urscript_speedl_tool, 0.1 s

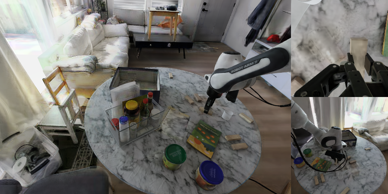R 391 556 589, 2 100 -1, -59 0 -81, 24. Camera 609, 4 63 78, 100 -6 0

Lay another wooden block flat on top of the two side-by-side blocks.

speedl(in_tool([0.133, 0.046, -0.011, 0.00, 0.01, 0.53]), a=5)
rq_move(254)
